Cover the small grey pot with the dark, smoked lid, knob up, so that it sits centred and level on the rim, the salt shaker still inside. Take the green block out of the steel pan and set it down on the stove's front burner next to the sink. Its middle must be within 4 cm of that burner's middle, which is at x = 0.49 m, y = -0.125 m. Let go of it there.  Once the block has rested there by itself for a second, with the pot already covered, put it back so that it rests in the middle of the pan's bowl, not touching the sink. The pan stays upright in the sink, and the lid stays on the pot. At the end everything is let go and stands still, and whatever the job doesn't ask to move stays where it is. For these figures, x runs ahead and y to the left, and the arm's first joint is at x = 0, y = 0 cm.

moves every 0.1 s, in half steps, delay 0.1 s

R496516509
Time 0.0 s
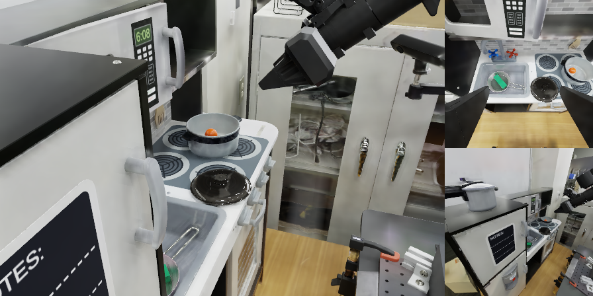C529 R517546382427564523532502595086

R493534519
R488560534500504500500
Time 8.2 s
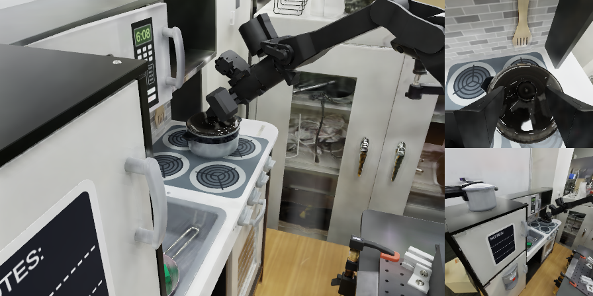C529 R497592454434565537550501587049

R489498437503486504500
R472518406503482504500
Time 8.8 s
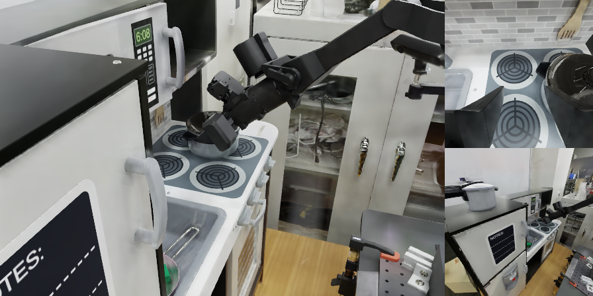C529 R491597429427563526534501594049

R460538390501484498500
R459536389499484497500
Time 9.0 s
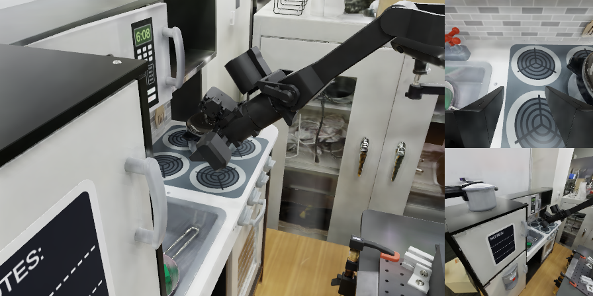C529 R487601417426564522529500596049

R458536390498482495500
R456538390499482493500
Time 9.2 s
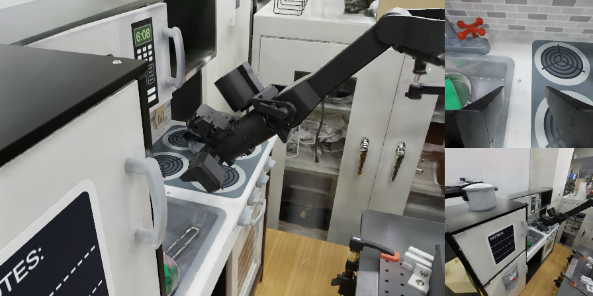C529 R483605406426565517523500597049

R453536391500482491500
R450532393501482489500
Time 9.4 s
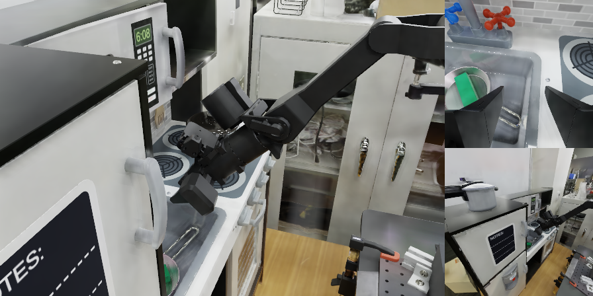C529 R479609395427568512516500599049

R446528396499480488500
R447526403500482487500
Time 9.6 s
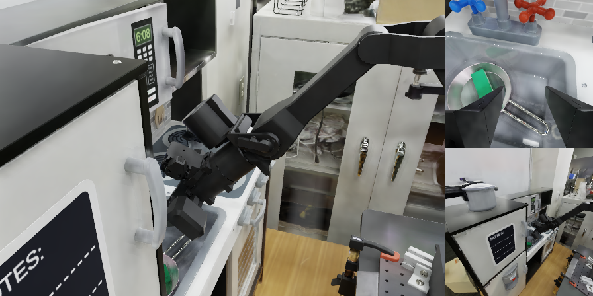C529 R474613384430571507509499600049

R448522410501482485500
R457518432502486487500
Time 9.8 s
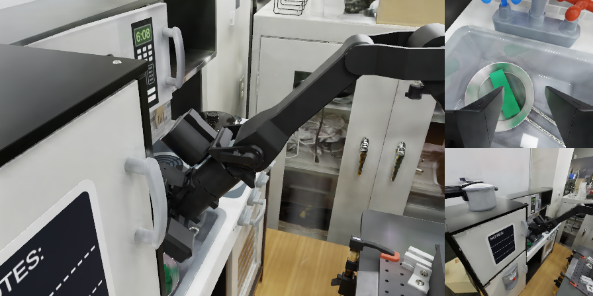C529 R469616374433575502503499600049

R465514452504492491500
R482508478
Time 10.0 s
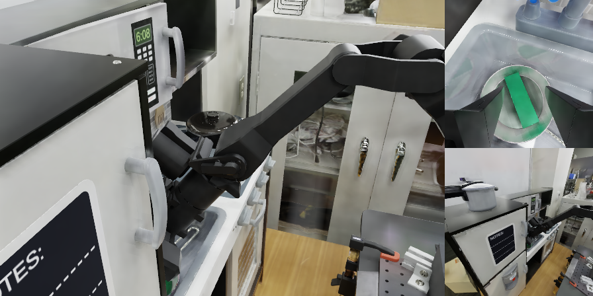C529 R466618368437578500498499600049

R492500494
R497496501
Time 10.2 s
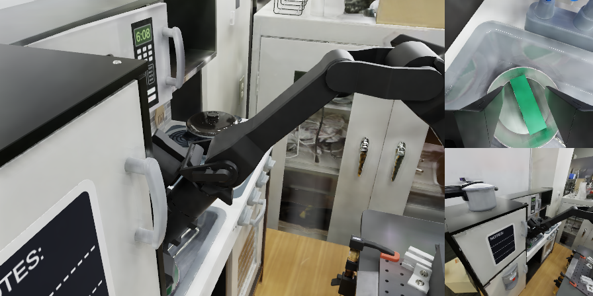C529 R464619366438579501497497600049

R497494501
R497494501
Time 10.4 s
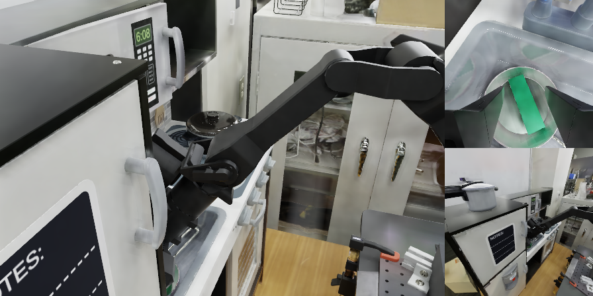C529 R464620366438579501498497600049

R497494501
R497496501
hold
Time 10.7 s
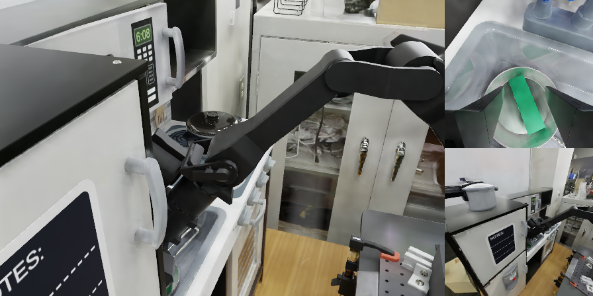C529 R464619366438579501498497600049

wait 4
R497520501499500493500
R493538501498500486500
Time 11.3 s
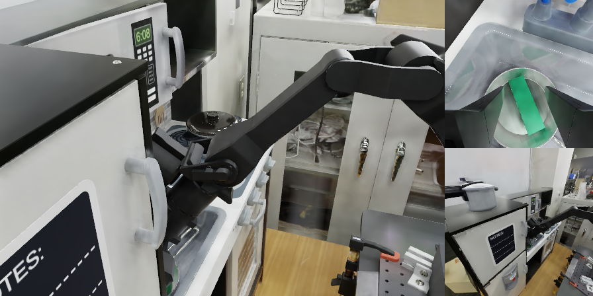C529 R464619366438579501498497600049

R494546499498498481500
R498546499497498479500
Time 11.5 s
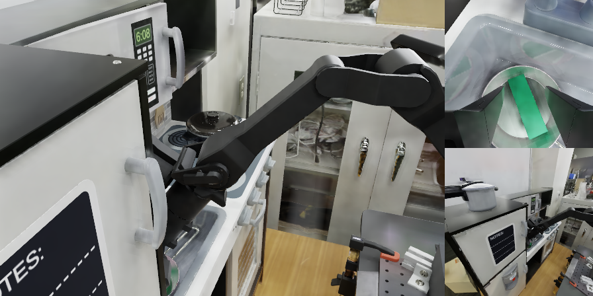C529 R463624366443582500497498600049

R503536499497498483500
R504526497500496487500
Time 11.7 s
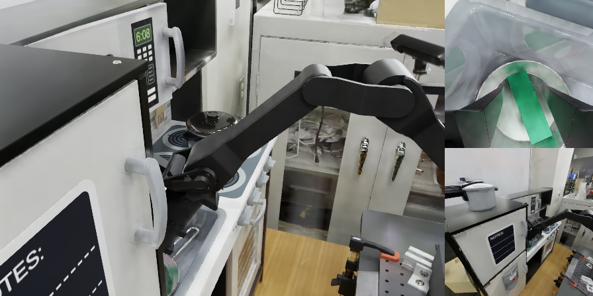C529 R463628366449586499497500600049

R503520499500498491500
R500514500499498493500
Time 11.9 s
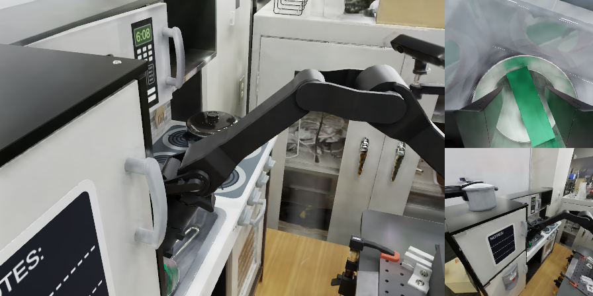C529 R464630366452588498496500600049

R500508500
hold
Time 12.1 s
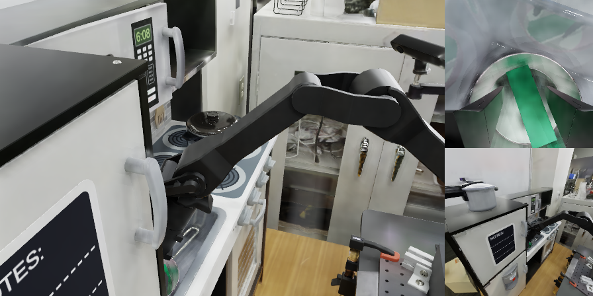C529 R464631366454589497495500600049

hold
hold
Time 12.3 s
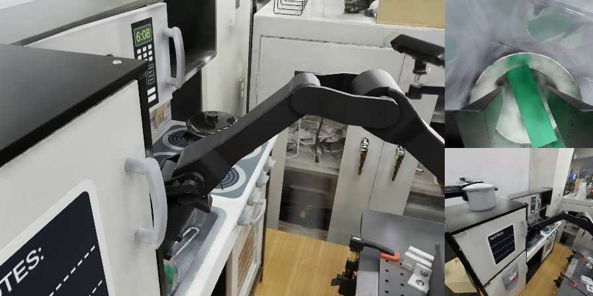C529 R464632366454589497495501600049

R500500500502500501460
R500500500500500500460
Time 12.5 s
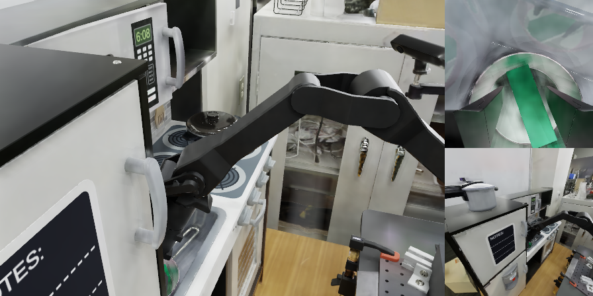C529 R464632366454589497495501600042

R501500498500500500465
R500500500500500500476
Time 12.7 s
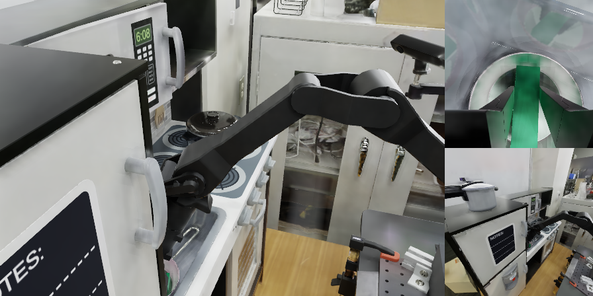C529 R464632366454589497495501600025

R502502501500500500477
R500500500500500500477
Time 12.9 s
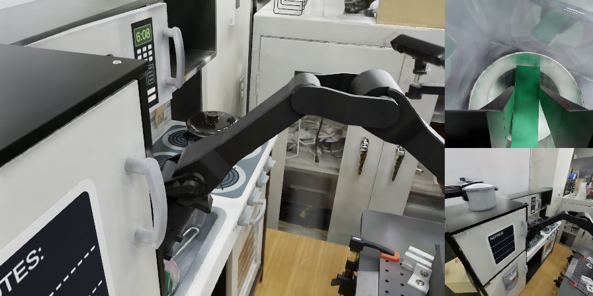C529 R464632366454589497495501600025

R500490500500500504490
R501480498500500509490
R503474499500500509490
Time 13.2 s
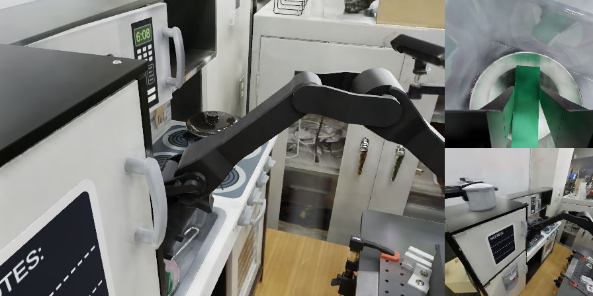C529 R464631366453588497495500600025

R501472498501502512490
R505466504500504513490
